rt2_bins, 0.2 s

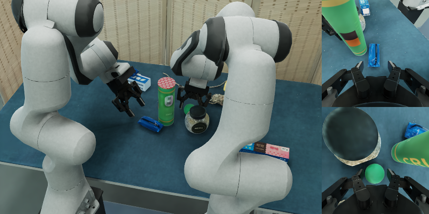R 508 -42 38, -16 14 -98, -5 99 15, 61. L 404 155 80, -16 -62 -77, -96 26 0, 64. Camera -535 -204 1041, 70 19 -69, 27 -96 0

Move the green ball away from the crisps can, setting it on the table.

0 127 128 125 128 128 128 82 123 145 148 128 128 128 63
